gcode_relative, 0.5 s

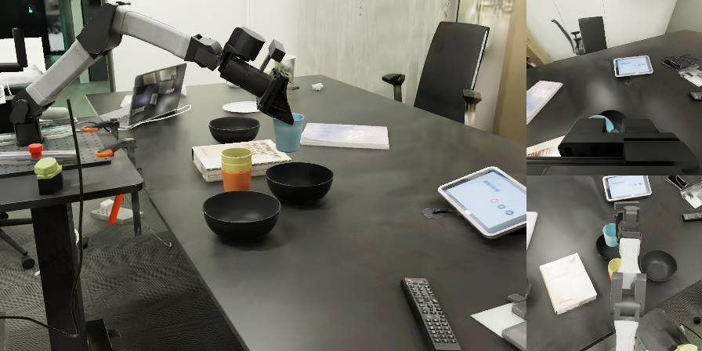R 616 -242 212, 86 -14 -49, -21 -97 -9, 2. Camera 246 -1440 556, 23 90 -36, 97 -25 0

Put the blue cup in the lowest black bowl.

G91 G1 X18.5 Y-4.4 Z-90.3 A-0.3 B0.0 C-1.3 S0.0
